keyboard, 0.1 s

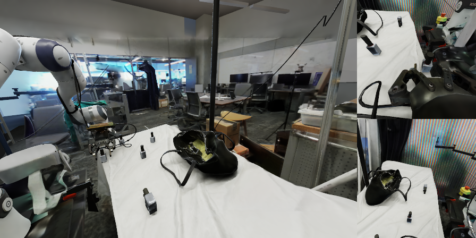R -445 408 619, 36 57 -74, -90 0 -44, 66. Camera 435, -1 30 95, 100 4 0

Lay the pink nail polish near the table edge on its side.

> x4
